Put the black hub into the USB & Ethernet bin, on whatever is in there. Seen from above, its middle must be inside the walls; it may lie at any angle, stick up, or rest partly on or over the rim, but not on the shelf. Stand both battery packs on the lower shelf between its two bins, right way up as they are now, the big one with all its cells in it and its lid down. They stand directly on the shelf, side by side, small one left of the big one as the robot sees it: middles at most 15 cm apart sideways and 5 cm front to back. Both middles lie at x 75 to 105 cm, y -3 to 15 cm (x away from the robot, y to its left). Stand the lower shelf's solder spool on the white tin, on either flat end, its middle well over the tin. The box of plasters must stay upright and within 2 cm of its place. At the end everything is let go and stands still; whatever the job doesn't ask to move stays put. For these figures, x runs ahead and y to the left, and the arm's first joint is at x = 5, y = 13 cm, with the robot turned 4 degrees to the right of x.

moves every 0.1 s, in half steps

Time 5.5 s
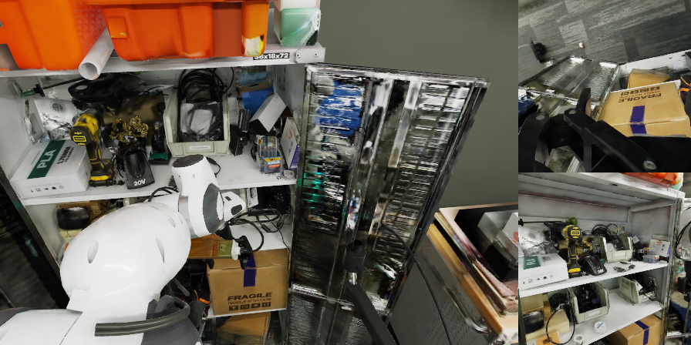C537 R478690387520598495404520518083e458583278

R497496504499496498469
R497492508496490497469
R493482519492476493471
R489472529489466490481
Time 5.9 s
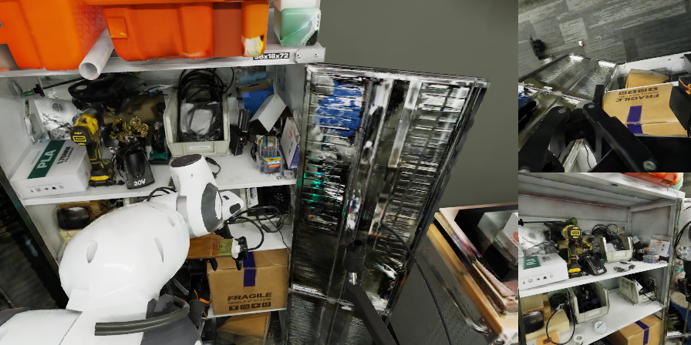C537 R477690388521598495403522512056e458583279

R489462538484456485491
R488458545482452484500
R490456549481450482500
R491456551479450483500
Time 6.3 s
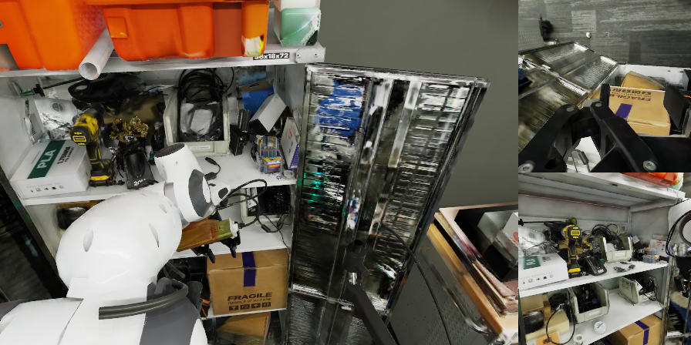C537 R474685393529596495405528487051e458583282

R491456551479450483500
R491456551479450483500
R491456551481450482500
R491456551481450482500
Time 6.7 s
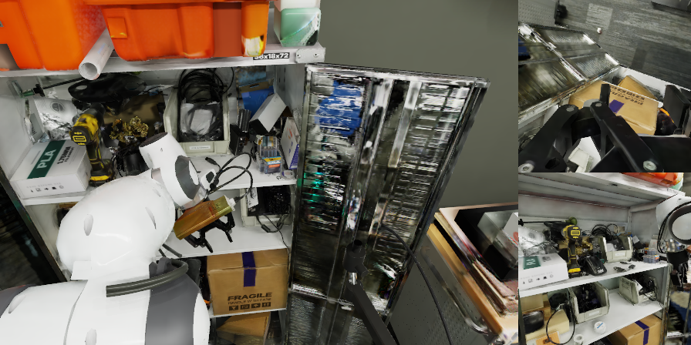C537 R472679399537593496414533462051e458583287

R490454549480450481500
R490454549480450481500
R490452549480450481500
R489452552481450482500
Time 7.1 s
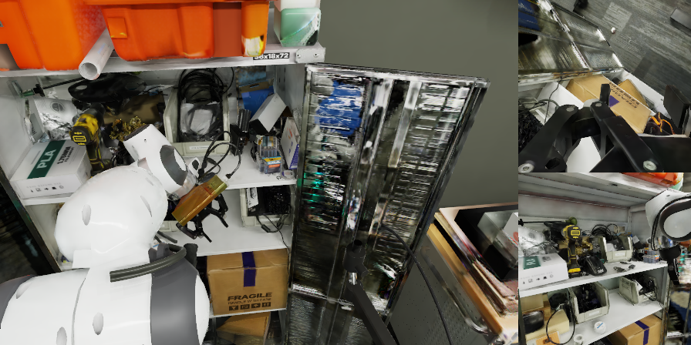C537 R470674406545589499430535438051e458583291

R491452551481450482500
R491452551481452482500
R488454550481452482500
R488454550480452481500
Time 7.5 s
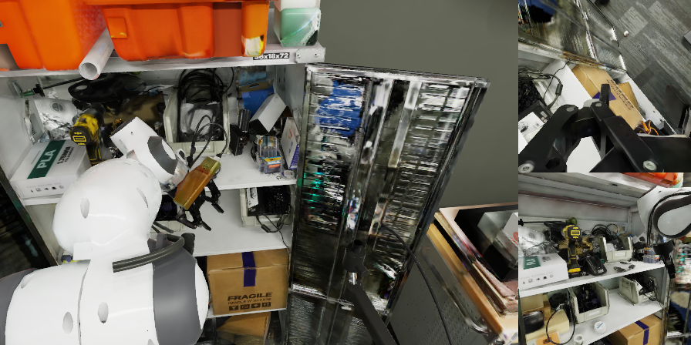C537 R468669412551586505450534420051e457583294

R485456553480450481500
R484456556480450481500
R479462563481450482500
R477466568481452482500
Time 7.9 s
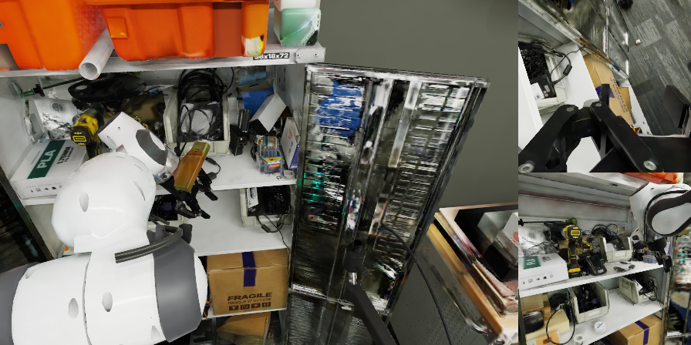C537 R465664419556582511475529408051e456584298

R470474578481452482500
R466480584483452482500
R463484590483450482500
R461486596483450483500
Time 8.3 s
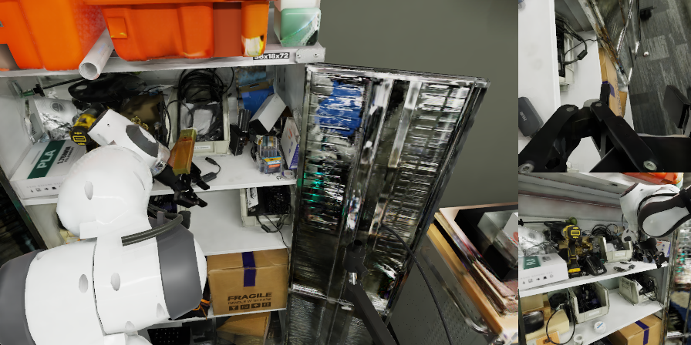C537 R460662428559579518501522402051e455585304

R459488601484450485500
R460486603484450485500
R458486604484448485500
R460488598487452486500
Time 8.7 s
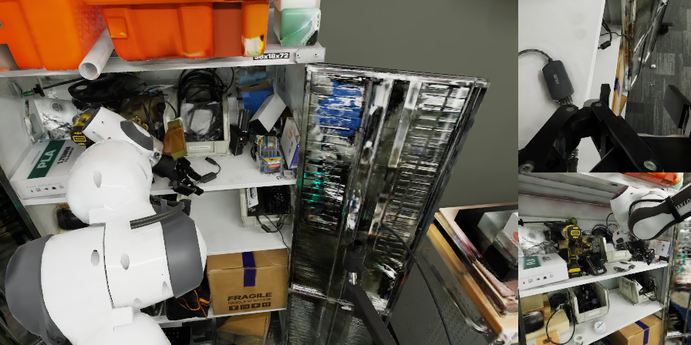C537 R454661440559577526527512404051e454587311

R468488579490464489500
R472488568493468490500
R476488562494472492500
R476486558494474492500
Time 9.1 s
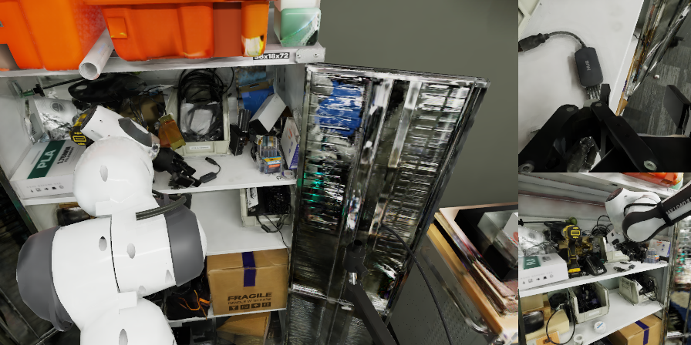C537 R451661448558576531542506409051e453589316

R479486554495476494500
R481488549497480495500
R483490543497482495500
R485490540498484496500
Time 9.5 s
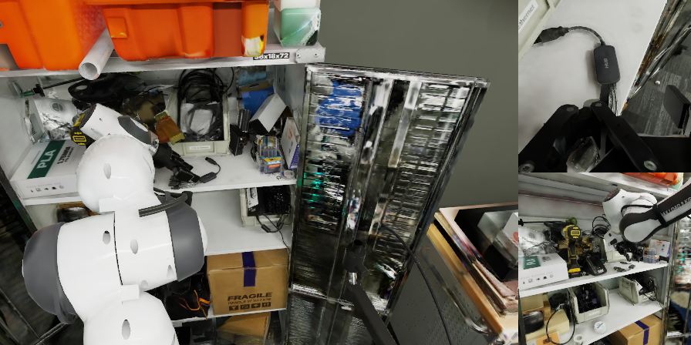C537 R449661452557575534550502413051e453590319

R485490538498486496500
R486488537500486496500
R487488535500488496500
R489490529501490497500
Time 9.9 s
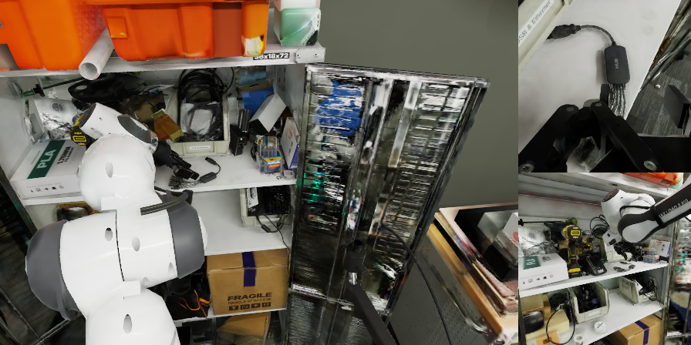C537 R448660455556575536554499416051e453591321

R492490526502492499500
R493490523
R496488520
R496490520
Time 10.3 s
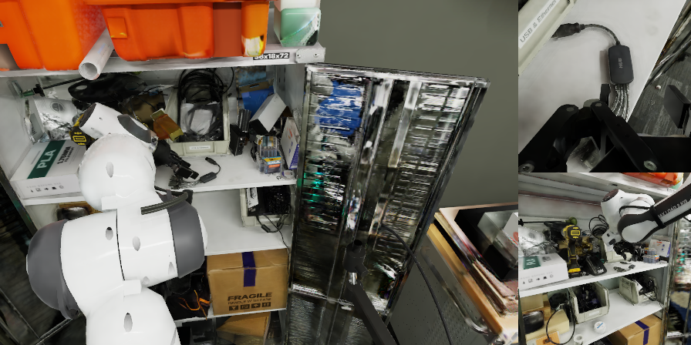C537 R447660455555575536556499417051e453591321

R498490519
R499492516
R499496512
R499498507
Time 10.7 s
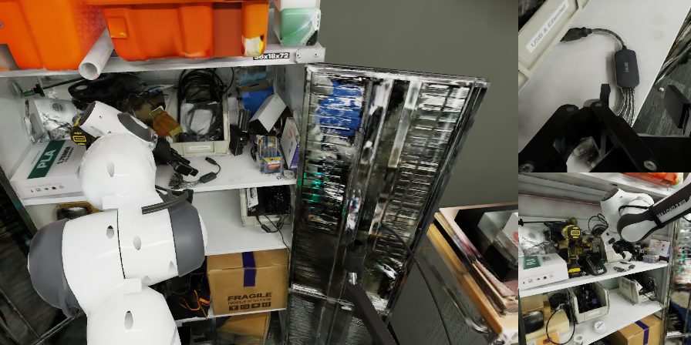C537 R447659457555574538557500418051e453591322

hold
hold
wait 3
R506506499
R512510503500496500500
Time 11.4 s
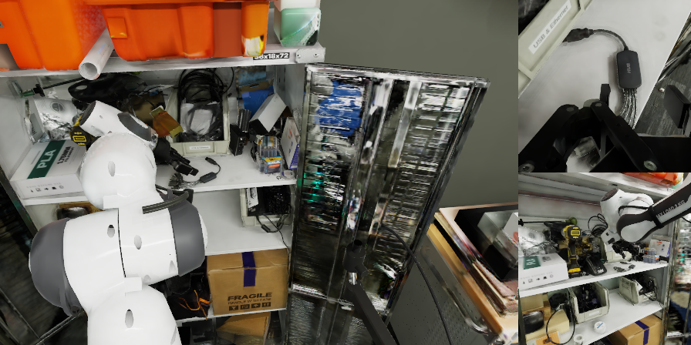C537 R447659458555574538557500418051e453592322

R525526511500490500500
R535540514499486498500
R542550514499488498500
R540552510499492498500
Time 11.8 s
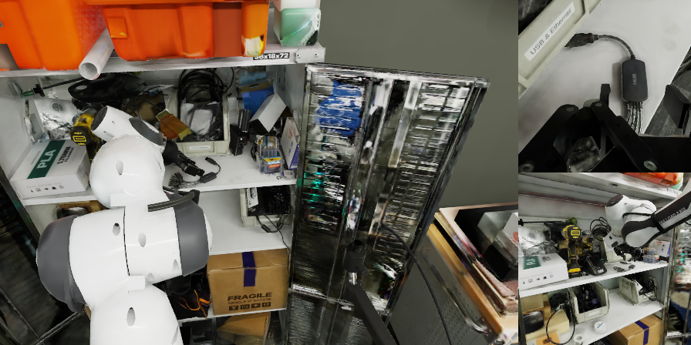C537 R451664462553574541562500421051e454592323

R529540504
R521534503
R516526501
R516524501
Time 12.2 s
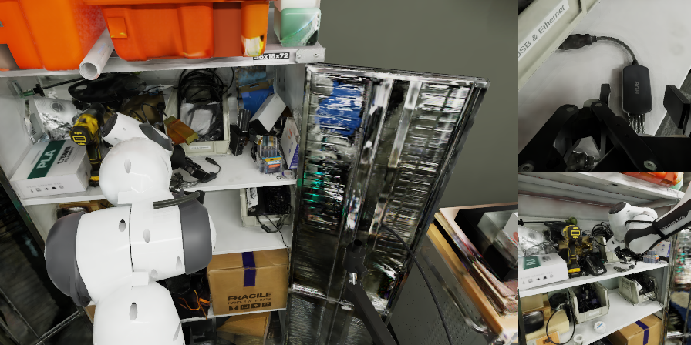C537 R454668464553574542563499422051e455593325

R516522501
R515520500
R513518499
R513518499
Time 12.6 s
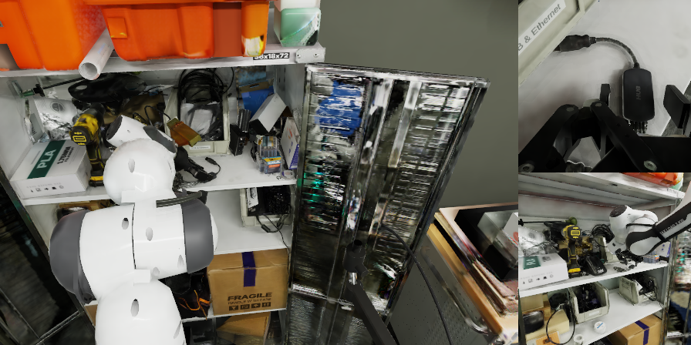C537 R456671465553574542563499422051e456594327

R513518500
R511516499
R507512497
R505508496
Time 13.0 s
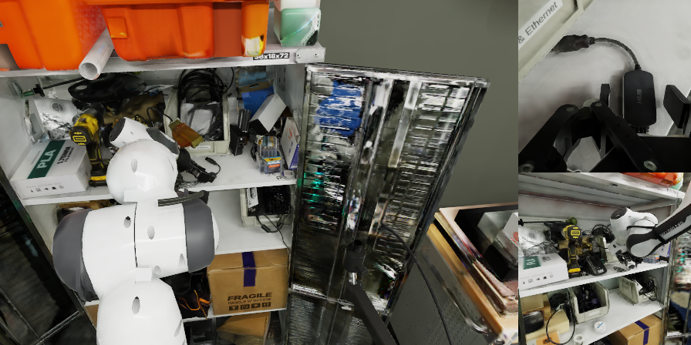C537 R457672465553574542563499423051e456594327

R504504494
R504504494
R504504494
R504504494
R503502492
R501502493
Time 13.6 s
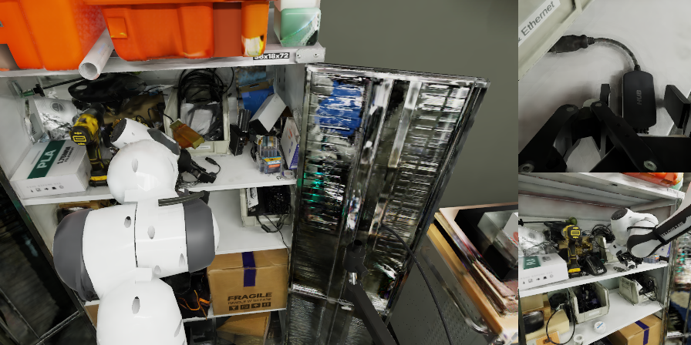C537 R457673465552574542563499422051e456594327

R499500494
R499496494
R500496496
R500496496
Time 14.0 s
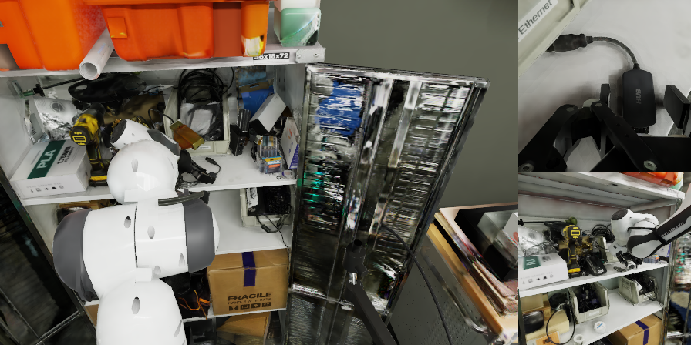C537 R457673465552574542563500422051e456594327

R500496496
R498496496
hold
hold
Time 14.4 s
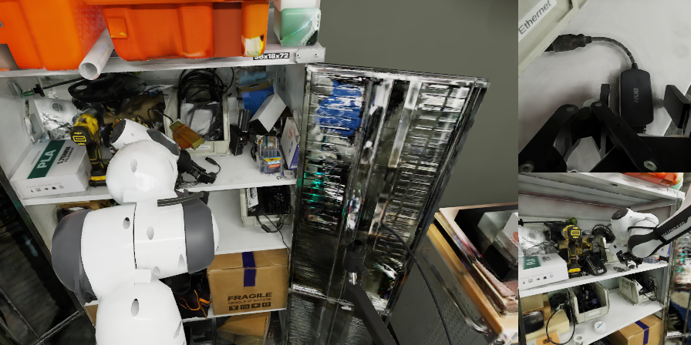C537 R457673465553574542563500422051e456594327

hold
hold
hold
R501502502498500501460
R501502502498500501460
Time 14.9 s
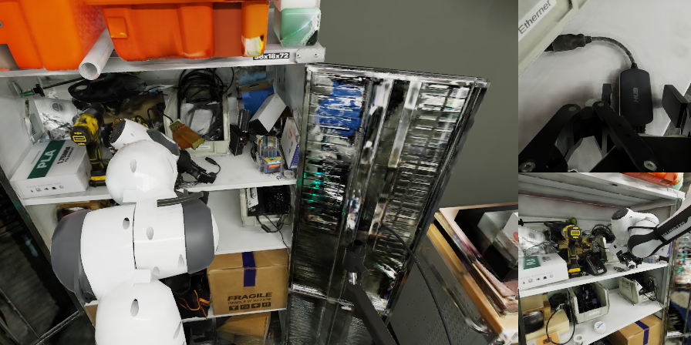C537 R457673465553574542563500422043e456594327

R500502500498500501460
R500502500498498501461
R500502500498498501470
R500502500498498501470
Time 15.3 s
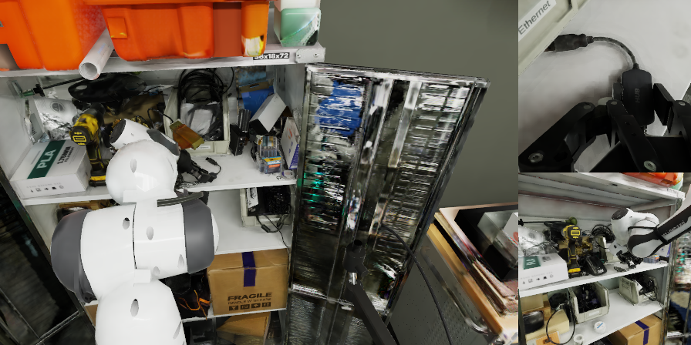C537 R457673465553574542563500422029e456594327

R500502500498498501470
hold
hold
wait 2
R499498494
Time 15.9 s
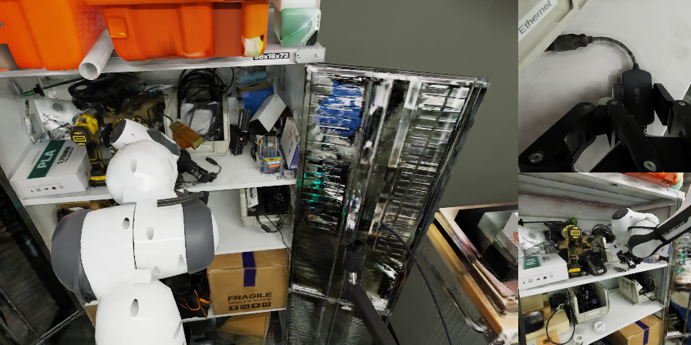C537 R457673465552574542563499423029e456594326

R500496487
R503488468
R504480452
R507470435
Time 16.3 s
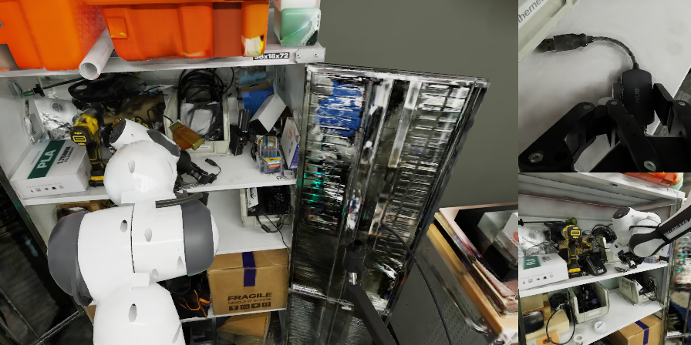C537 R458672462552575542564499423029e456592324

R509462425
R510450427505496497490
R513442432509492496490
R513430448514486491490
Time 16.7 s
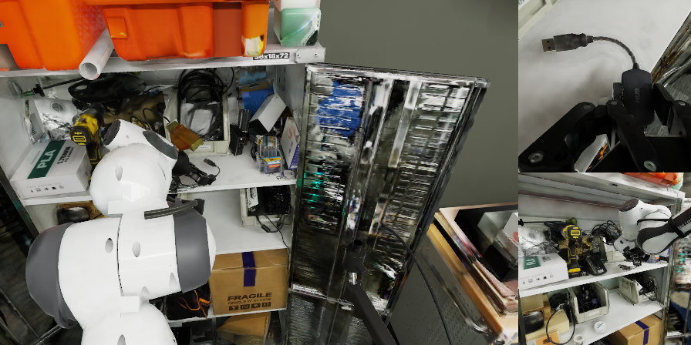C537 R458666454551574544565500424029e457588314

R518418463516480486490
R521406479520472482490
R522398490525468477490
R522394496526466475490
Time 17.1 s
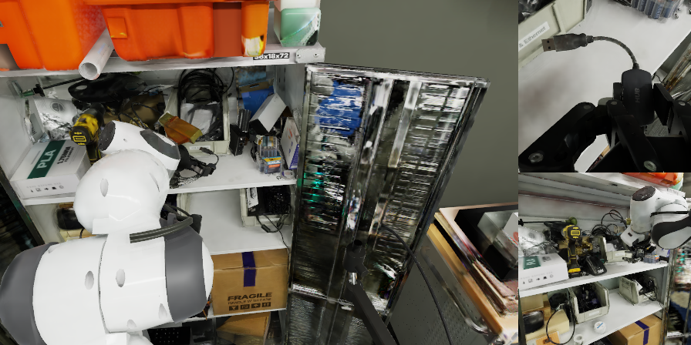C537 R460653452549565558575502434029e457585303

R522394496526464475490
R518410496521470479490
R515428495518476483490
R508454494512486488490
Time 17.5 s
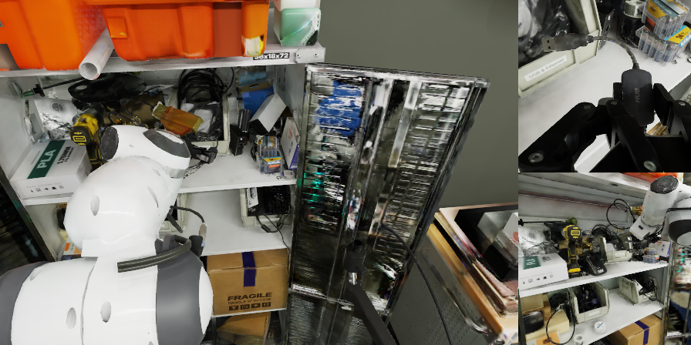C537 R462640452544554571585502447029e458583295

R505476496507492490490
R502488499504496494490
R503492501502498495490
R504490503
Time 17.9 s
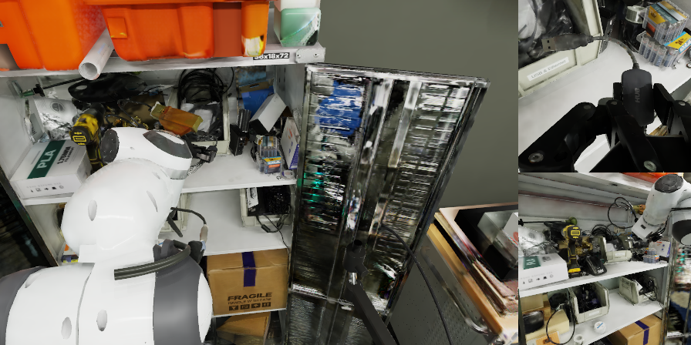C537 R462639451543553573586501449029e458583293

R504490503
R504490503
R504492503
R503494501
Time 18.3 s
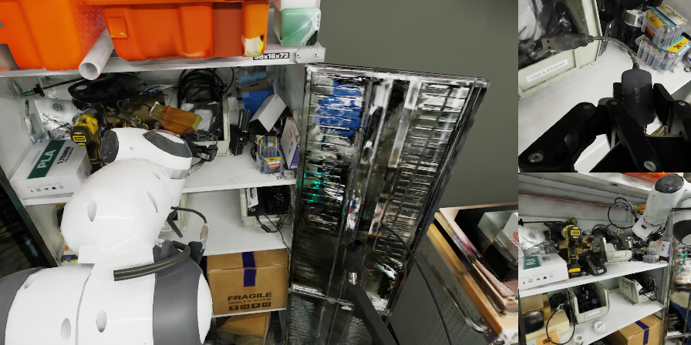C537 R463638451544552573586499449029e458583293

R501496502
hold
hold
hold
R496500515
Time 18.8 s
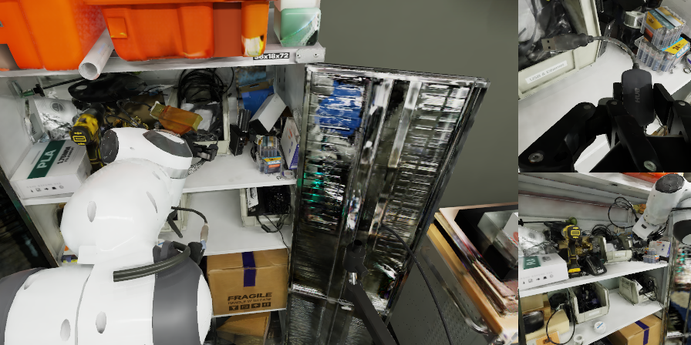C537 R463638451544552573586499449029e458583293

R495500527501498502490
R490500555500494500490
R486502584498490501490
R488506587498490501490
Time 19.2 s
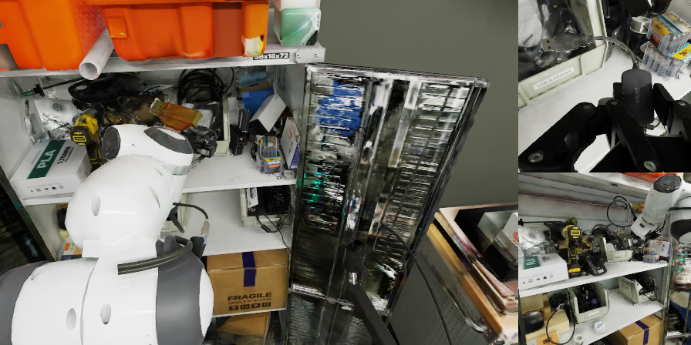C537 R462637456542551575587501451029e458584296

R486510602496488500490
R485510611496486500490
R485508609496486500490
R483510614495486503490
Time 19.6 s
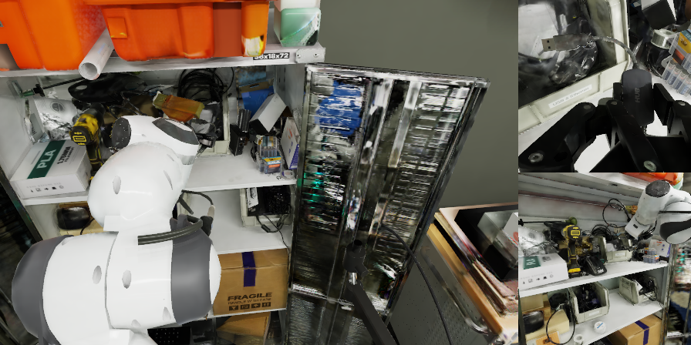C537 R460637468538551577590500455029e459586307

R482510617495484503490
R482510612495486503490
R481510615495486503490
R480512618495484503490
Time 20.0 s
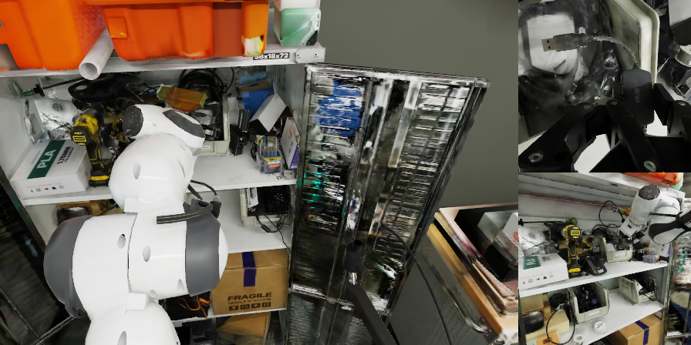C537 R459637481533553578592500461029e460590318

R480512604495486503490
R481518601495488503490
R482522594493488503490
R483520576495490503490
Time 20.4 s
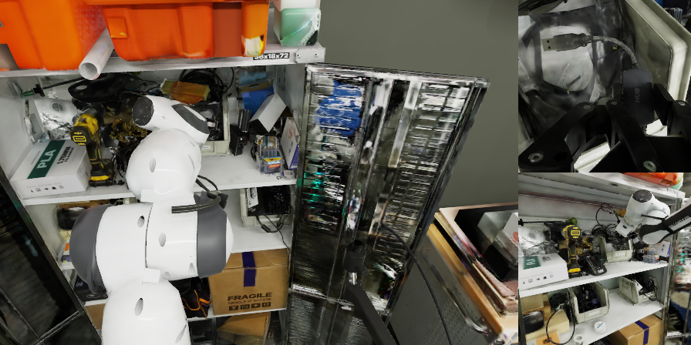C537 R458639492529554579594500465029e461595328

R484526569492492502490
R487528561492494502490
R486528551492496502490
R490528544490496502490
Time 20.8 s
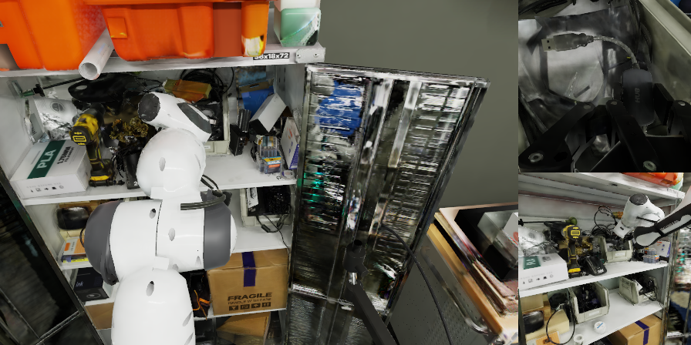C537 R457641499527555579595500468029e462599335

R489528538490498502490
R492526535490498502490
R490526531490500502490
R490526527490500502490
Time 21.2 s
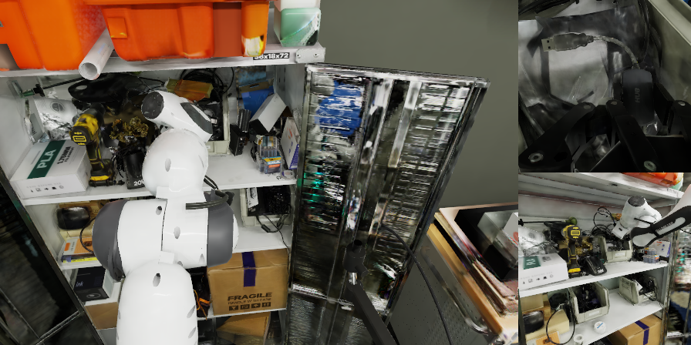C537 R457643502526557578595501469029e462602338

R489526525492498502490
R489526525491498500490
R490524522491498500490
R491522519491500500490
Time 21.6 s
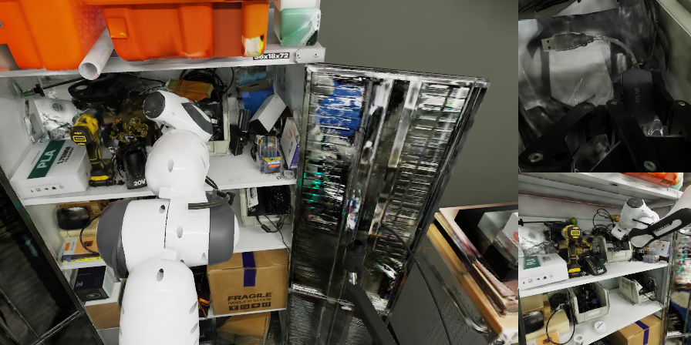C537 R456644505525557578595500469029e462604341

R492518515492500502490
R492518511492500502490
R491516509492500502490
R490516507492500502490
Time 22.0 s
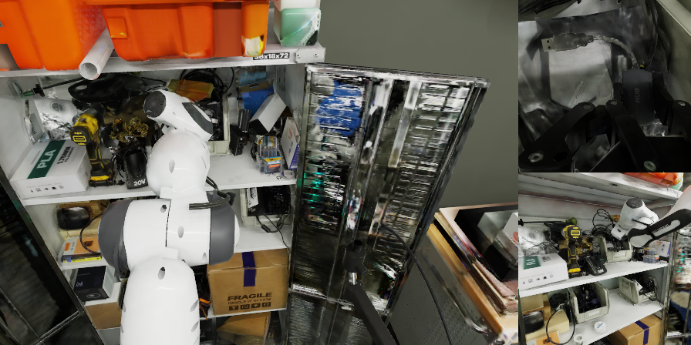C537 R456645505525558578595501469029e462605342

R490516507491500500490
R492514506494498501490
R494510505
R497506504
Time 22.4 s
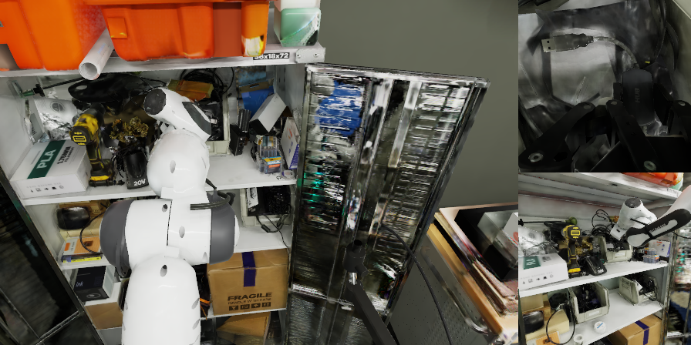C537 R456646506524560576595500469029e462606343

R498502501
R498502501
hold
R498502501500500500514
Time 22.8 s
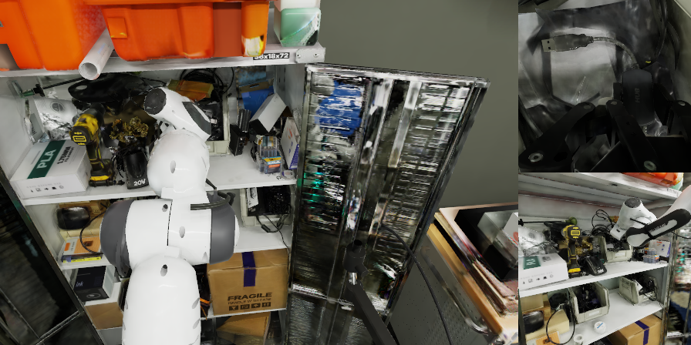C537 R455646506524560576595500469029e462606343

R498502501500500500514
R498502501500500500514
R498500501500500500508
hold
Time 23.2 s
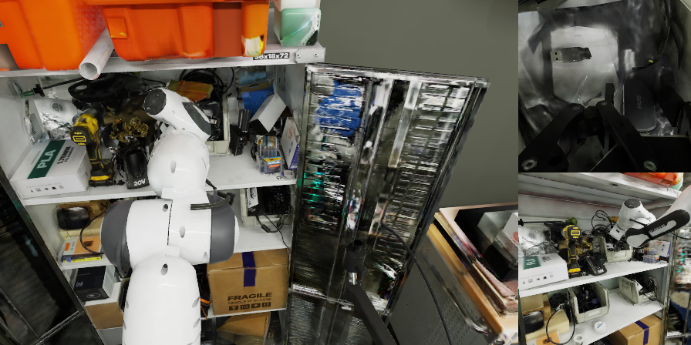C537 R455647507524560576595500470043e462607343

R501496497
R503496496
R503498496
R503498496
R503500496
R503500496
R501496488
R499492483502500499500
R497482464504500498500
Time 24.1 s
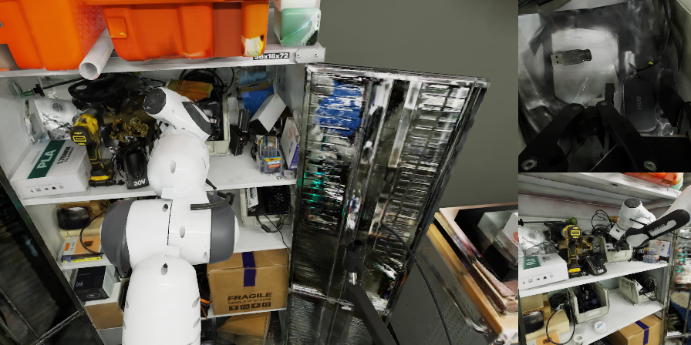C537 R455646507524560576595500470043e462606343

R493474446505500497500
R494472426507504497500
R498470410507506497500
R514480397507516497500
